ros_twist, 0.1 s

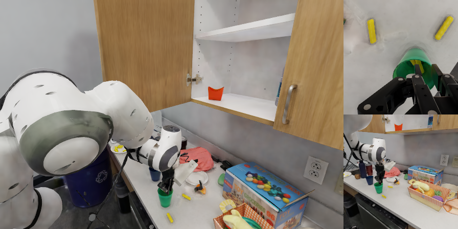R 479 232 116, 2 16 -99, -86 -51 -10, 21. Camera 248 -382 700, 36 88 -30, 93 -37 0

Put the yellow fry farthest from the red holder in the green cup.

twist: {linear: {x: -0.008, y: -0.076, z: -0.045}, angular: {x: -0.17, y: 0.06, z: -0.65}}
gripper: {position: 0.021}
